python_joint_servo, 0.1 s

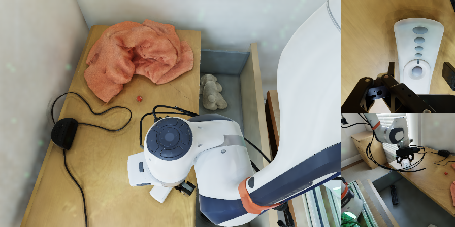R joints 6 17 3 -140 -3 159 -46, 479 73 23, 0 0 -100, -83 56 0, 71. Camera 468 188 671, 3 -46 -89, -100 -5 0
arm.servo_j([0.098, 0.305, 0.045, -2.447, -0.049, 2.773, -0.806])
arm.gripper.move(0.071)

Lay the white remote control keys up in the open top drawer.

arm.servo_j([0.103, 0.334, 0.038, -2.427, -0.050, 2.786, -0.803])
arm.gripper.move(0.069)
